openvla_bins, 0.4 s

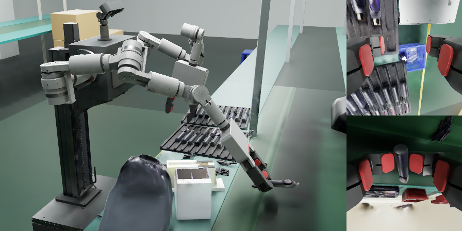R 370 268 1586, 61 77 19, 15 -35 92, 3. L 34 -7 2242, -24 88 41, -88 -37 29, 106. Camera 852, 0 -94 -34

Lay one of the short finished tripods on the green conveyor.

126 138 135 128 128 128 0 126 141 132 129 127 128 255
